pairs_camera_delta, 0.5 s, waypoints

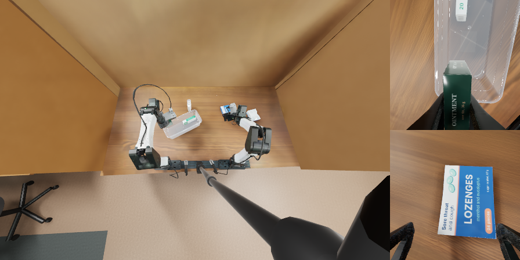R 291 -139 959, -22 -33 92, 95 -28 13, 91. L -210 -50 807, 15 17 97, 51 83 -22, 22. Camera 922, 0 -32 -95

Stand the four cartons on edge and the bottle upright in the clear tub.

R: position x=+13 y=+6 z=+7 rotation rx=-0.6 ry=+1.9 rz=+2.3 grip=+1 | L: position x=-6 y=-5 z=+0 rotation rx=-0.1 ry=-0.1 rz=-0.5 grip=-10
